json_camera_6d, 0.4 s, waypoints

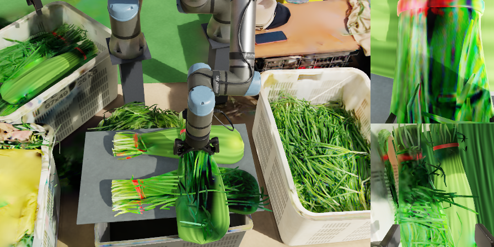R -634 -480 1659, -2 63 77, 63 61 -48, 87. L 35 119 1343, -3 60 80, 100 -4 6, 88. Camera 1481, 3 -63 -77
{"right": {"position": [-0.634, -0.480, 1.659], "rotation": [0.779, -0.474, 0.411, 0.627, 0.612, -0.483], "gripper": 0.087}, "left": {"position": [0.035, 0.119, 1.343], "rotation": [-0.071, -0.797, 0.599, 0.997, -0.041, 0.063], "gripper": 0.088}}

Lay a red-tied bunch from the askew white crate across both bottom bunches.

{"right": {"position": [-0.634, -0.480, 1.659], "rotation": [0.778, -0.474, 0.412, 0.627, 0.612, -0.482], "gripper": 0.087}, "left": {"position": [0.037, 0.070, 1.289], "rotation": [-0.072, -0.774, 0.629, 0.997, -0.041, 0.063], "gripper": 0.087}}
